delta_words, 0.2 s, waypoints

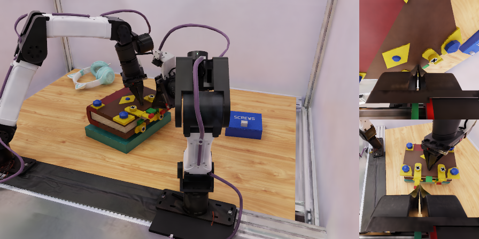R -78 456 851, -80 36 48, 52 0 86, 0. L -131 496 939, 21 98 3, 96 -21 18, 0. Camera 623, 0 52 86, 100 0 0

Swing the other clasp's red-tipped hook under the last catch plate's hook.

R left 3 down 3 near 3 tipaway 1 cw 3 L left 16 down 25 near 2 tipnear 1 tipleft 5
